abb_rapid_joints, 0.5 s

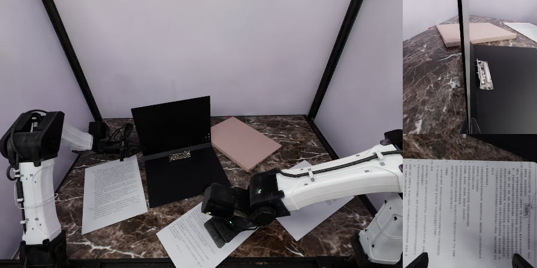R joints 83 97 65 -39 17 39, 106 -45 77, 33 26 -91, 62 -78 0, 83. L joints 3 123 68 7 71 43, 445 263 63, 26 -93 -26, -95 -29 8, 1. Camera -185 2 657, 77 1 -64, 0 -100 -2
T_ROB_R: MoveAbsJ [83.5,97.1,65.0,-39.1,16.9,39.4], vmax, fine, tool0;
T_ROB_R: g_MoveTo 83.4;
T_ROB_L: MoveAbsJ [2.7,123.1,67.9,7.3,70.7,43.4], vmax, fine, tool0;
T_ROB_L: g_MoveTo 1.2;

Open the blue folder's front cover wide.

T_ROB_R: MoveAbsJ [79.2,92.8,60.3,-36.3,15.6,34.9], vmax, fine, tool0;
T_ROB_R: g_MoveTo 64.1;
T_ROB_L: MoveAbsJ [-2.3,132.7,85.9,6.1,65.8,45.3], vmax, fine, tool0;
T_ROB_L: g_MoveTo 0.0;
